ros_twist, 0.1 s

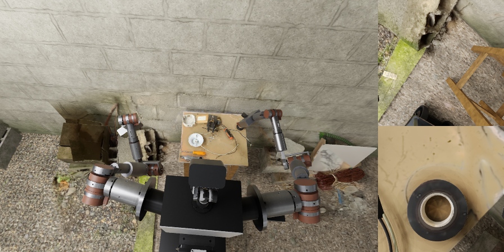R 641 -297 78, 34 32 -89, 70 -71 1, 71. L 463 443 140, 29 -1 -96, 62 -76 19, 72. Camera -196 47 1411, 50 3 -87, 7 -100 1

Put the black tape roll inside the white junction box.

right_twist: {linear: {x: -0.007, y: -0.011, z: -0.022}, angular: {x: -0.01, y: 0.04, z: -0.01}}
right_gripper: {position: 0.072}
left_twist: {linear: {x: 0.000, y: 0.000, z: 0.000}, angular: {x: 0.00, y: 0.00, z: 0.00}}
left_gripper: {position: 0.072}
